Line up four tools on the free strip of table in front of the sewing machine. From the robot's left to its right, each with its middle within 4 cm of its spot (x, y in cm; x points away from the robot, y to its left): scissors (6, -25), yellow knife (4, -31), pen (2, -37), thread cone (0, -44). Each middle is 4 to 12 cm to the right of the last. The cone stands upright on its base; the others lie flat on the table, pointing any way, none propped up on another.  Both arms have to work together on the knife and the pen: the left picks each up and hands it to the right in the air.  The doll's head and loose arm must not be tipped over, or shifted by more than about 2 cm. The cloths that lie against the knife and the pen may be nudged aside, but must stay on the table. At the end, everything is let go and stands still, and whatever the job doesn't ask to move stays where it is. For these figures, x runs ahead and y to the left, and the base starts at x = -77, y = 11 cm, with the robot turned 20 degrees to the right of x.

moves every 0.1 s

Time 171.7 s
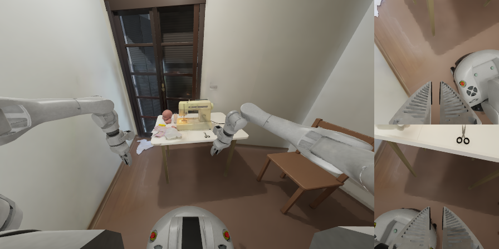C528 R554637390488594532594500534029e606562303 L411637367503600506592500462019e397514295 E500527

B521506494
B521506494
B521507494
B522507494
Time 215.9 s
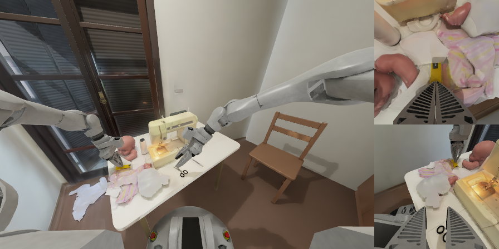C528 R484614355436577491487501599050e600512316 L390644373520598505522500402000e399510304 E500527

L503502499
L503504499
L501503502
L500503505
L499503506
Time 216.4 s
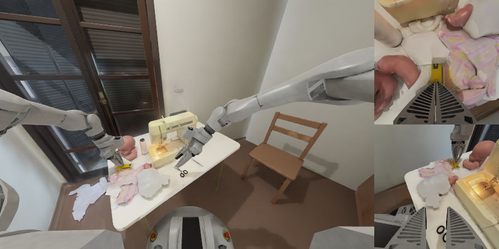C528 R484614355436577491487501599050e600512316 L391644375520598505522500402000e400512306 E500527

L498503506
L498503503
L498498499
L497493497
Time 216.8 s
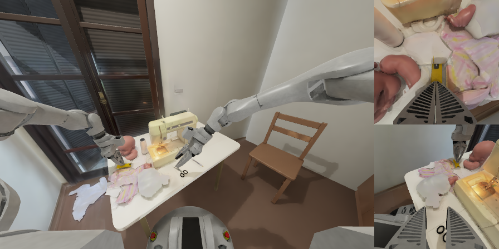C528 R484614355436577491487501599050e600512316 L390643376521598505521500402000e401513307 E500527

L497494498500500501536
L497497499500500501536
L498500500500500501524
L497500500
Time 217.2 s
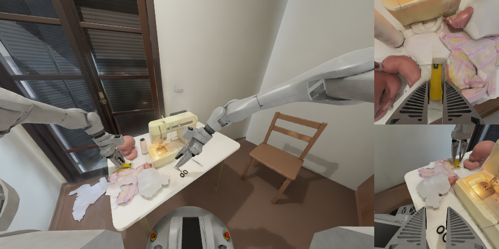C528 R484614355436577491487500599050e600512316 L390642376521598505521500402034e400511306 E500527

L497500499
L497501499
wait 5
L501502500
L503504501500502499500
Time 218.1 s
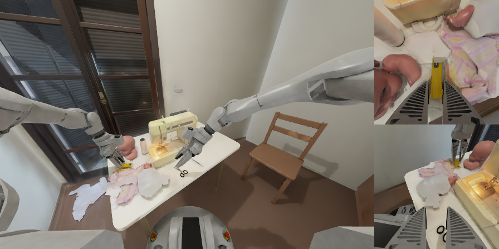C528 R484614355436577491487501599050e600512316 L389642376520598505521501402034e400512306 E500527

L504505501499503499500
L504504501
L504503501
L504502501
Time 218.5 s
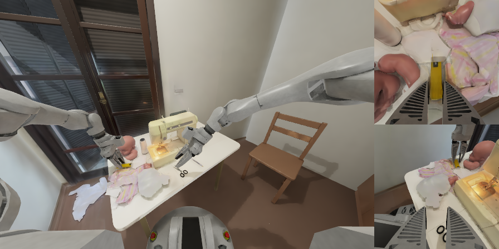C528 R484614355436577491487500599050e600512316 L389644375519598503519500402034e402514308 E500527

L504502501
L504502501
L504502502
L504502502
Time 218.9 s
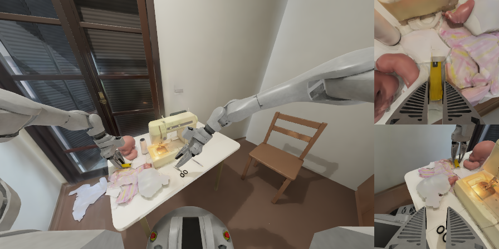C528 R484614355436577491487500599050e600512316 L389645375520598503519499402034e402514308 E500527

L504503502
L504503502
L500500500500500500500
L500500500
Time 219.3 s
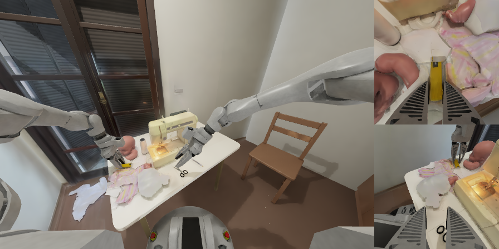C528 R484614355436577491487500599050e600512316 L389645375520598503519499402034e402515309 E500527

hold
hold
hold
L501500500500500500466
L501500500500500500466
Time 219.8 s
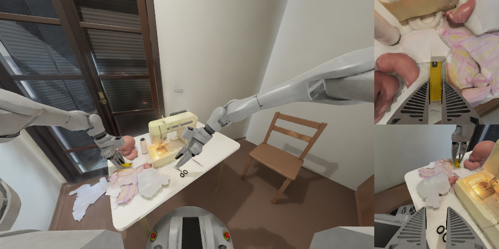C528 R484614355436577491487500599050e600512316 L389645376519598503519500402029e402515308 E500527

L501501500500500500472
L501501500500500500472
L501501500500500500472
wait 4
L490490497
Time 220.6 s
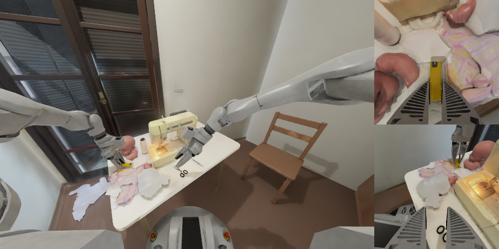C528 R484614355436577491487500599050e600512316 L389645375519598503519500402029e402514308 E500527

L480479496
L480469498
L484466500
L506464489500495500490
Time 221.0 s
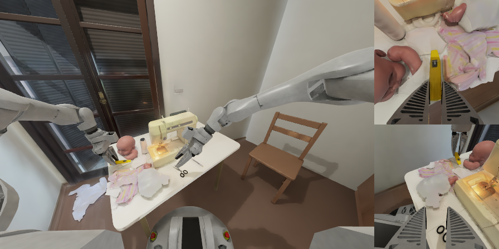C528 R484614355436577491487501599050e600512316 L382635372518598502521498402029e399509303 E500527

L525464476500489501490
L538458475502487501490
L539454478503487501490
L538455477502486502490e478479446
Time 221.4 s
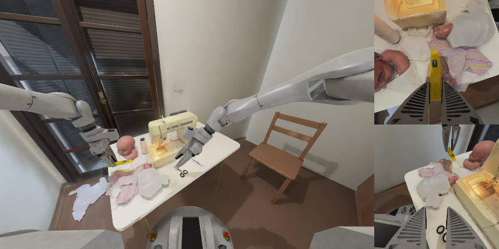C528 R484614355436577491487501599050e600512316 L394622359514599504538498408029e391492285 E500527

L537456476501486502490e481490451
L524474485501492500490
L509489497
L501497501
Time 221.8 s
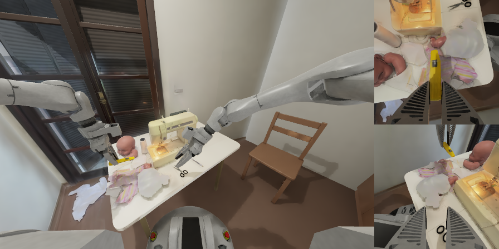C528 R484614355436577491486501599050e600512316 L402613354513599506547499412029e387490274 E500527

hold
L507498505501501500490e503497504
L527496515503504501490e510491514
L556497524504509501490e520484528
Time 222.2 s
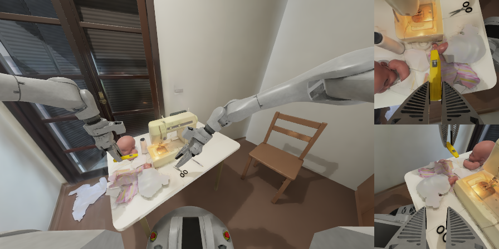C528 R484614355436577491486501599050e600512316 L406611358512599509545503411029e388488276 E500527

L584505520502513500490e531483541
L606518506500516499490e539488550
L618530485497517498490e543496552
L615535466495517497490e543503548
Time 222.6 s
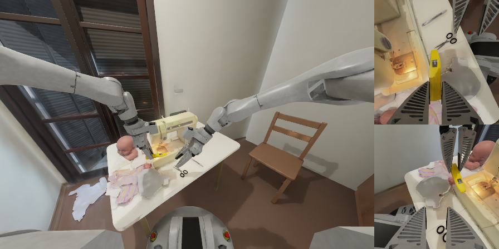C528 R484614355436577491486501599050e600512316 L453615364518598510524505403029e403483295 E500527

L596533457494514497490e537508539
L560523464495509499490e524508525
L523513480497504500490e511505512
L505505492
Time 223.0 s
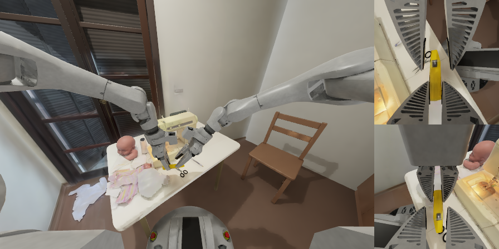C528 R484614355436577491486501599050e600512316 L473622354520598504514501401029e412485304 E500527

L502501498
L503500499
L503500499
L504500499
L503500499
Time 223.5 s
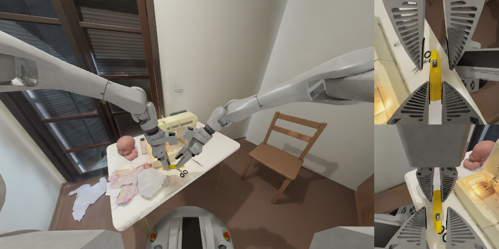C528 R484614355436577491486501599050e600512316 L474622353520598503513500401029e412485304 E500527

hold
hold
hold
L500482499
L499464498
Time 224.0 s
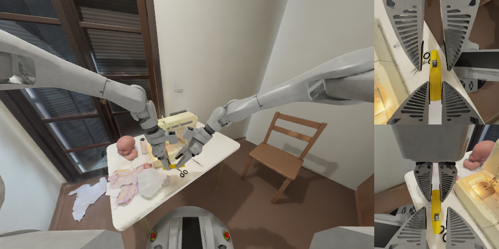C528 R484614355436577491486501599050e600512316 L474619353521598502513499401029e412484303 E500527

L498471501
L498489502
L498498499
L498499499
L498499499
hold
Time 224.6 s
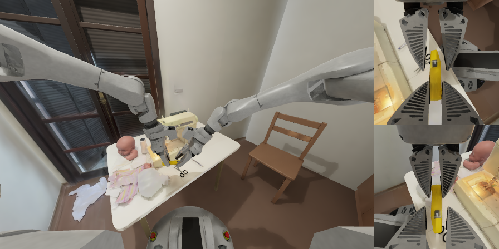C528 R484614355436577491486501599050e600512316 L474614353521598503513500401029e411480300 E500527

hold
hold
R500500500500500500460
R500500500500500500460
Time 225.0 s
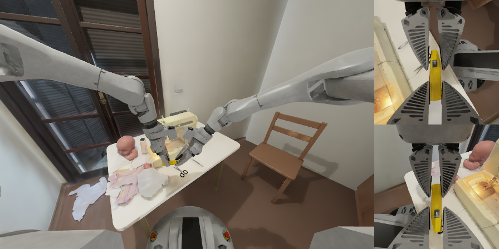C528 R484614355436577491486501599028e600512316 L474613353521598503513500401029e411480300 E500527

R500500500500500500468
R500500501501500500476
R500500501501500500476
R501500501500500500476
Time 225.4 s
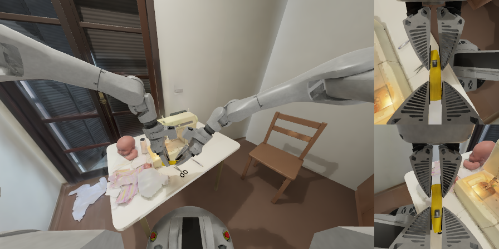C528 R484614355436577491486500599025e600512316 L474613353521598503514500401029e411480300 E500527

hold
hold
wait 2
L500500500499500500528
L500500500499500500528
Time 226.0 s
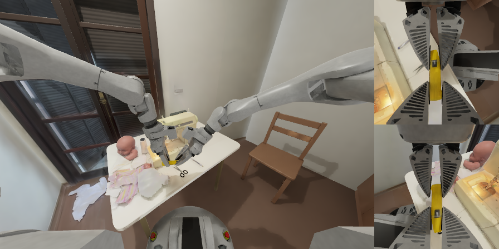C528 R484614355436577491486501599025e600512316 L474613353521598503514500401030e411480300 E500527

L500501501500500500525
L500501502501500500505
hold
hold
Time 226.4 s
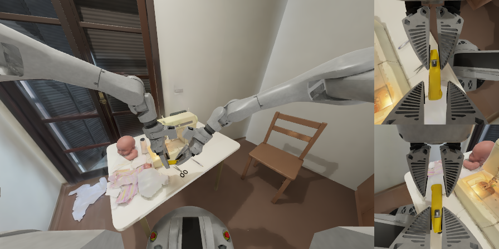C528 R484614355436577491486500599025e600512316 L474613353521598503514500401055e410480299 E500527

hold
L494479500
L488458499
L473455503502497496511
L461463504503494492511
